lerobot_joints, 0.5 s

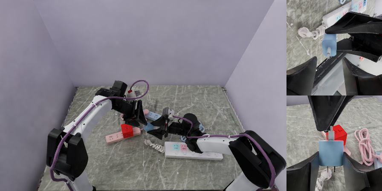R joints 32 98 39 55 -44 -2, 297 25 156, 22 97 -4, 97 -22 -1, 42. L joints -19 102 90 -58 42 -18, 303 69 192, 3 -72 -69, -18 -69 71, 48. Camera -74 60 823, 66 0 -75, 0 -100 0
{"right_j1.pos": 32.4, "right_j2.pos": 97.8, "right_j3.pos": 39.2, "right_j4.pos": 55.1, "right_j5.pos": -44.4, "right_j6.pos": -2.1, "right_grip.pos": 47, "left_j1.pos": -19.1, "left_j2.pos": 102.1, "left_j3.pos": 90.2, "left_j4.pos": -57.7, "left_j5.pos": 42.1, "left_j6.pos": -18.0, "left_grip.pos": 55}

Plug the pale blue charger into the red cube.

{"right_j1.pos": 32.4, "right_j2.pos": 97.8, "right_j3.pos": 39.2, "right_j4.pos": 55.1, "right_j5.pos": -44.4, "right_j6.pos": -2.1, "right_grip.pos": 0, "left_j1.pos": -21.8, "left_j2.pos": 102.8, "left_j3.pos": 85.6, "left_j4.pos": -48.5, "left_j5.pos": 40.6, "left_j6.pos": -23.9, "left_grip.pos": 54}
